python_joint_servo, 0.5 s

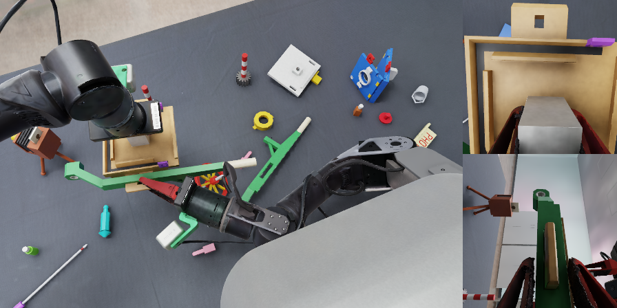R joints 3 166 -55 -122 -62 -17, 397 132 236, 70 71 1, -3 1 100, 24. L joints -50 152 -72 6 85 -66, 479 124 271, 25 -6 -97, -25 -97 0, 32. Camera 169 79 783, 37 -16 -91, -40 -92 0
right.servo_j([0.045, 2.905, -0.969, -2.126, -1.088, -0.295])
right.gripper.move(0.024)
left.servo_j([-0.874, 2.649, -1.261, 0.113, 1.483, -1.159])
left.gripper.move(0.032)

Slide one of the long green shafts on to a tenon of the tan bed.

right.servo_j([0.060, 2.899, -0.979, -2.115, -1.079, -0.284])
right.gripper.move(0.000)
left.servo_j([-0.872, 2.651, -1.256, 0.115, 1.483, -1.158])
left.gripper.move(0.000)
